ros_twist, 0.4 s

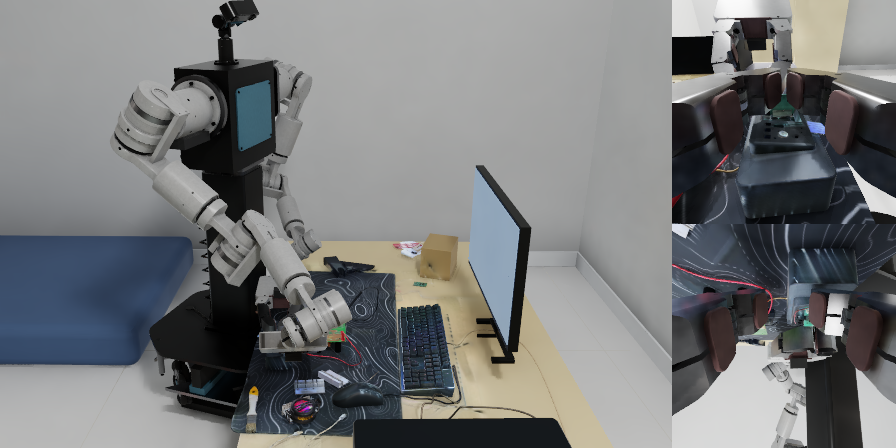R 319 -299 59, -35 75 -57, -92 -40 3, 52. L 257 -266 82, 34 -94 -6, -94 -34 -5, 20. Camera 940 -1678 962, -32 88 -34, 94 34 0

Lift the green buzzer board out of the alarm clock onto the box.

right_twist: {linear: {x: 0.000, y: 0.000, z: 0.000}, angular: {x: 0.00, y: 0.00, z: 0.00}}
right_gripper: {position: 0.052}
left_twist: {linear: {x: 0.003, y: -0.006, z: 0.000}, angular: {x: 0.00, y: 0.00, z: 0.00}}
left_gripper: {position: 0.020}
